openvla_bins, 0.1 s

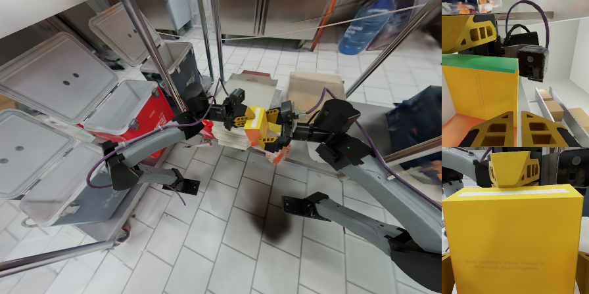R 141 -65 424, -94 -15 30, 27 -85 45, 93. L 96 -94 390, 93 20 -30, -18 -47 -86, 2. Camera 716, -10 -47 -88

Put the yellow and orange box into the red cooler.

133 128 122 128 128 127 242 128 128 128 128 128 128 0
